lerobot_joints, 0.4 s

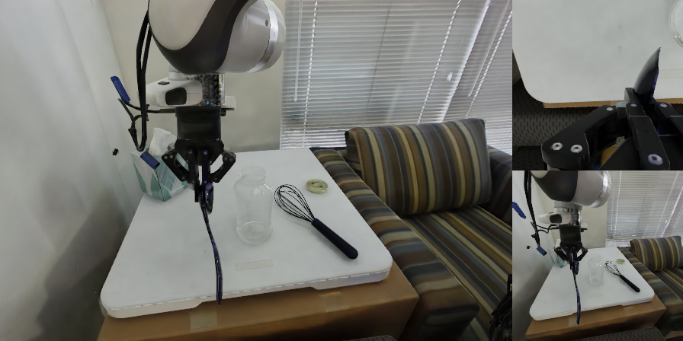R joints 20 50 3 -76 9 126 -125, 679 303 160, -4 13 -99, -64 -77 -8, 9. Camera 315 476 434, 66 -57 -50, -66 -75 -2
{"j1.pos": 19.8, "j2.pos": 50.3, "j3.pos": 2.7, "j4.pos": -76.0, "j5.pos": 9.0, "j6.pos": 126.1, "j7.pos": -125.1, "grip.pos": 10}

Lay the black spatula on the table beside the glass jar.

{"j1.pos": 23.3, "j2.pos": 53.8, "j3.pos": 1.2, "j4.pos": -71.0, "j5.pos": 0.1, "j6.pos": 126.7, "j7.pos": -136.4, "grip.pos": 0}
